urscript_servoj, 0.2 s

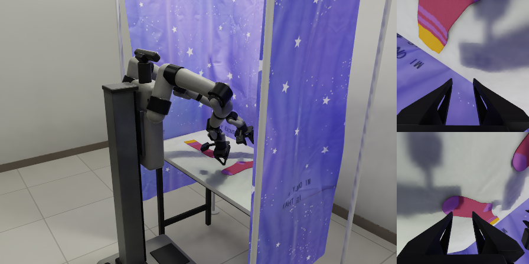R joints -67 60 -104 -119 -25 30 -32, 334 -165 62, 31 5 -95, 77 57 29, 41. L joints -63 -10 -83 -37 -32 -3 -38, 587 -81 75, 43 -14 -89, -47 81 -35, 42. Camera -733 -1428 823, 55 76 -34, 81 -58 0
servoj([-1.1691, 1.0549, -1.8152, -2.0840, -0.4449, 0.5152, -0.5503]) # right
rq_move(139) # right
servoj([-1.0946, -0.1741, -1.4539, -0.6489, -0.5506, -0.0495, -0.6654]) # left
rq_move(137) # left

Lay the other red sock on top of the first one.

servoj([-1.1197, 1.0615, -1.8214, -2.1030, -0.4136, 0.6369, -0.5098]) # right
rq_move(137) # right
servoj([-1.0145, -0.3128, -1.4247, -0.5008, -0.7279, -0.0651, -0.5934]) # left
rq_move(135) # left
